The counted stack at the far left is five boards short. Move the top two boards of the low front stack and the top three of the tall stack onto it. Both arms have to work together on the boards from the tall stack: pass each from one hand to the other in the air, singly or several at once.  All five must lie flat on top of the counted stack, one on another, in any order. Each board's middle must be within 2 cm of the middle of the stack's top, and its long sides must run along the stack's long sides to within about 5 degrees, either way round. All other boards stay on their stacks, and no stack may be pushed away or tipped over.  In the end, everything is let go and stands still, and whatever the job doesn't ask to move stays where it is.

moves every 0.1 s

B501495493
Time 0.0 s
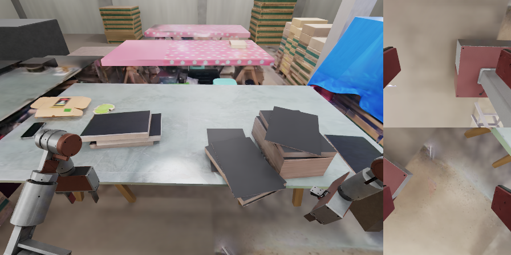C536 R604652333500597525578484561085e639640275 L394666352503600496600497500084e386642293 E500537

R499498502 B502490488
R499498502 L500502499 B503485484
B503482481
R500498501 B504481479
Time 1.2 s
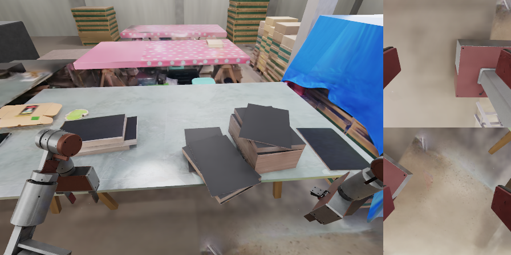C537 R609652336500597525576484562085e645640279 L398666350503600496600497503084e391642291 E500537

B504481479
B504481479
B504481478
B504481478
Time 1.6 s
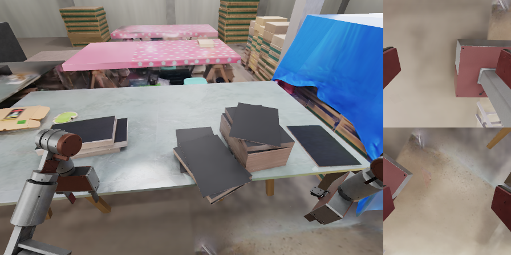C537 R607651331500597525577484562085e642640274 L397665347503600496600497502084e389641288 E500537

B504481478
B504480479
B504480479
B504480479
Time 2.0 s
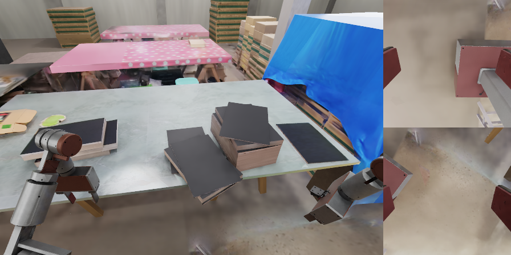C538 R608653333500597525577484562085e643641276 L397667349503600496600497502084e390642290 E500537

B504481479
B504481478
B504481478
B503481478
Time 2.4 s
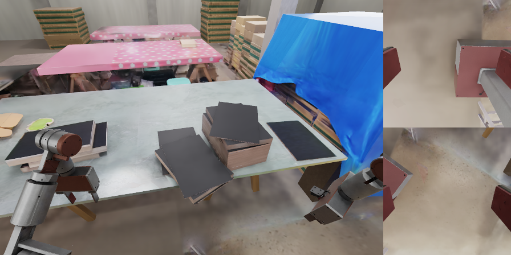C537 R612648333500597525577484561085e647637276 L402663350503600496600497501084e394638291 E500537

B503481478
B503481479
B503480479
B503480479
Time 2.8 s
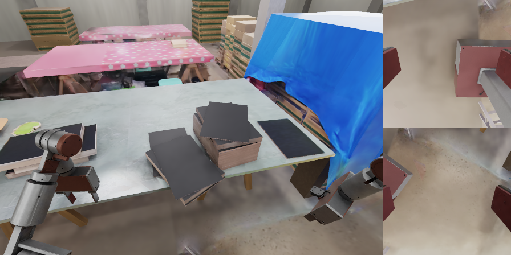C537 R604649331500597525577484561085e639637274 L394663349503600496600497501084e386639290 E500537

B502480479
B502480478
B502480479
B502480478
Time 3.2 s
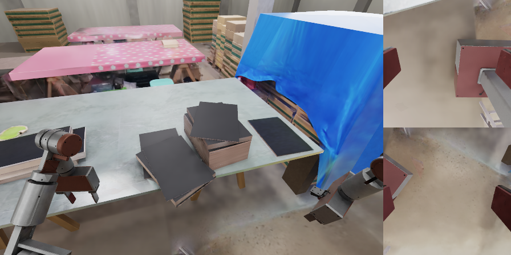C537 R607652334500597525577484562085e642641278 L397667350503600496600497502084e389642291 E500537

B501485484
B501490490
B500495494
hold
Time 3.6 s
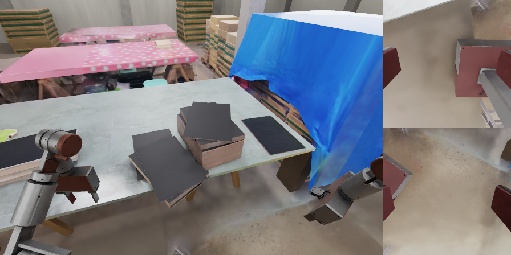C537 R607652332500597525577484561085e642640275 L397666349503600496600497501084e389642290 E500537

hold
hold
hold
E607520
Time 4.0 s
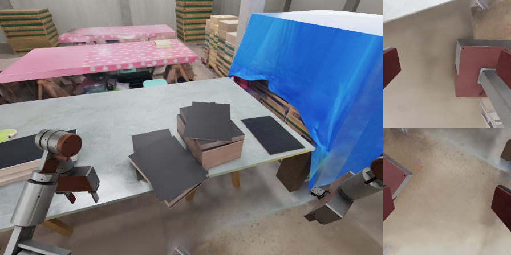C537 R607652332500597525577484561085e642640275 L397666349503600496600497501084e389642290 E503538

E607520
E559507
E513501
hold
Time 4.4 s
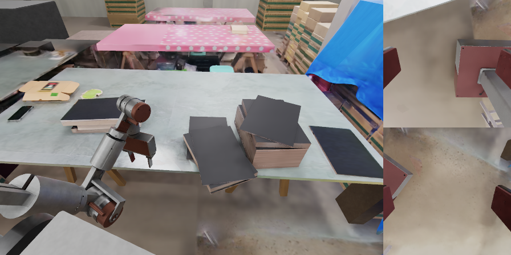C541 R635652290509597524594484531085e648640224 L444666379501600495594497466084e416642326 E521541

hold
R500499506501497499500 L505503503502499499500
R500497512503495499500 L509506506505498497500
R499493525507489497482 L521514511509495494500
R499490537510483496482 L531521515513493492500
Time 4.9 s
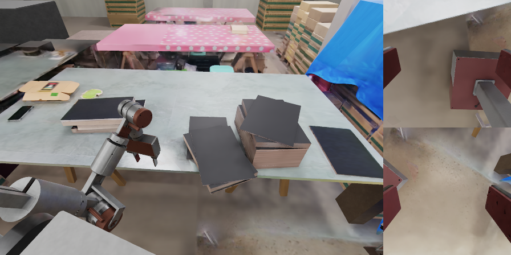C541 R634649298508594533588478542072e649639225 L450670383508600506596495471084e416645321 E521541

R498488547512481494460 L540525517516494488460
R496486552514480493463 L546527519518493485460
R493485554515480492483e507494503 L548524514516495482467
R492485555516481491495e505496503 L550520510514497480483
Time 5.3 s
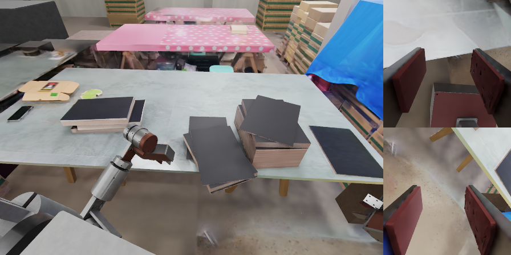C541 R632643321505584555568458559035e651637227 L471680392530590533594478476036e418653304 E521541

R490485556516481489500 L546510502508499478493
R488484557517482488500 L542503495503502476500
R485484557517483487500 L533493489497504476500e487504487
R483484557516484486500 L527485482492505477500e484502497
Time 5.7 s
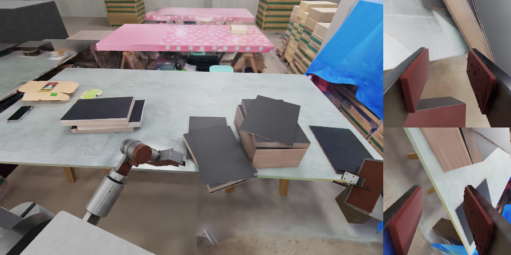C541 R626636346501566575540431560034e650636231 L488679388560573532580446473032e416656294 E521541

R481483557516485484500 L518479479488505479500
R479483556516486483500 L513475476485505479500
R479485550513488484500 L508473475483505481500
R480487545511490485500 L506471474482504483500
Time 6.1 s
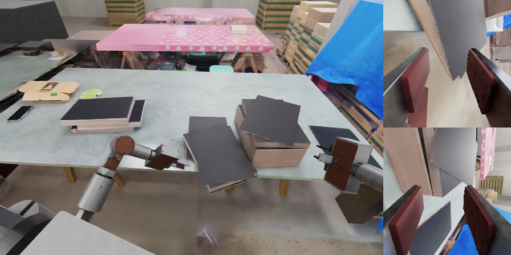C541 R618630369499548588509413548034e647635238 L494668378582556512557419484032e413656295 E521541

R485491531508494490500 L503473476484503486500
R491494518504497494500 L501477479486503488500
R496497508502498497500 L501484486490502492500
R499499502 L501490492494501495500
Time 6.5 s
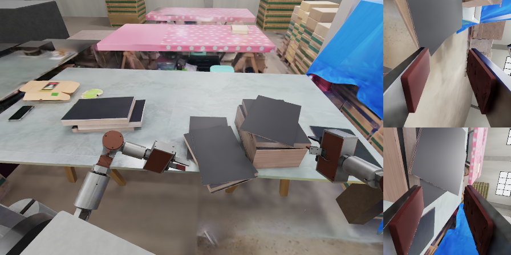C541 R614627376498543590499410543034e645634243 L495659370590543500543410498032e413656295 E521541

L500496496497500498500
hold
hold
hold
L502506500500500497500
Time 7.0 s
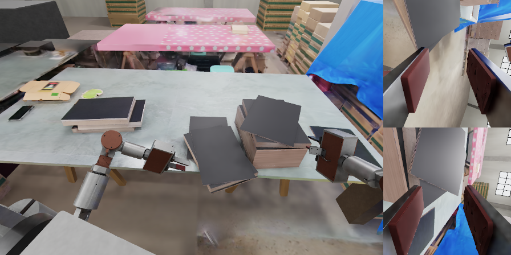C541 R614627377498543590499410543034e645634243 L495659370591542499542409499032e413656295 E521541

L505512500500501493500
L510528500499500486500
L514540500498500480500
L515544498497500478500
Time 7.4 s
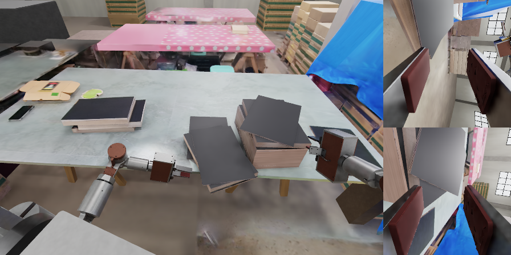C541 R614627377498543590499410543034e645634243 L499673369598519498519402498032e415657291 E521541

L516543500498500478500
L520529500498500485500
L523512501498500492500
L524503501500500497500e507497508
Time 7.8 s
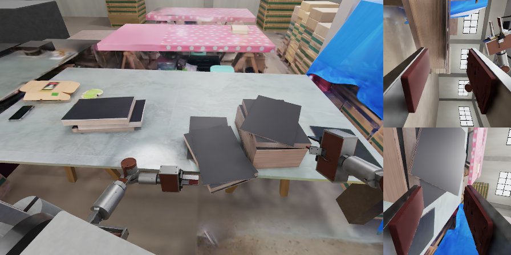C541 R614627376498543590499410543034e645634243 L508684369600500497500400500032e420655296 E521541

L523500500e505499503
L515500499
L507500500
L503501500500500500468
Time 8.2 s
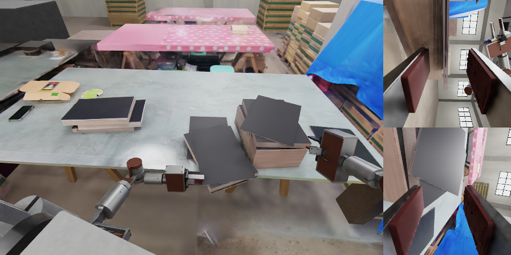C541 R614627377498543590499410543034e645634243 L513683369600500498500400500032e421654297 E521541

L501500500500500500468
L500500500500500500488
hold
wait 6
L500493500
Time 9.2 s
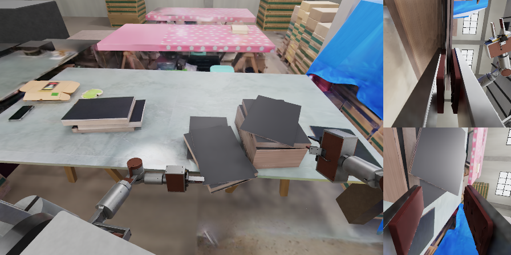C541 R614627377498543590499410543034e645634242 L514683369600500498500400500003e421654297 E521541

L499487500
L494481504501499500497
L488475507500498500497
L473479516500495500497e480504494
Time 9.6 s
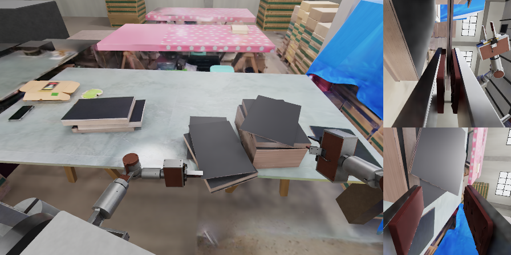C541 R614627376498543590499410543034e645634242 L510674372600500500500400501003e419655294 E521541

L459484524501492500497e474503497
L450485529501490500497
L447485532501489500497
L446485532500488501497
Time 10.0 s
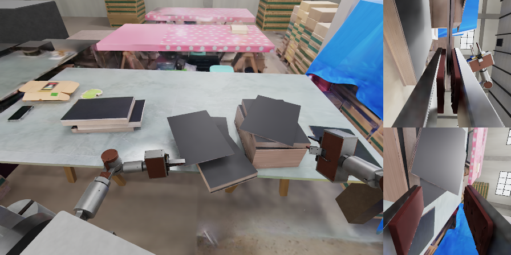C541 R614627377498543590499410543034e645634242 L489667384599500516500400501003e409656292 E521541

L447485532500488501497
L446486532501486500497
L446486532501485500497
L446487532500484500497
